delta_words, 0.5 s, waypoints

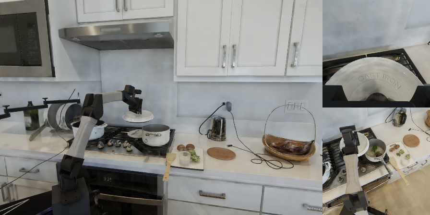R -173 255 1243, 37 46 80, 91 0 -42, 35. Camera 497, 0 17 99, 100 -1 0

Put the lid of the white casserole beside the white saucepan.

R right 112 down 8 near 59 tipaway 1 cw 12 tipright 1 close 35
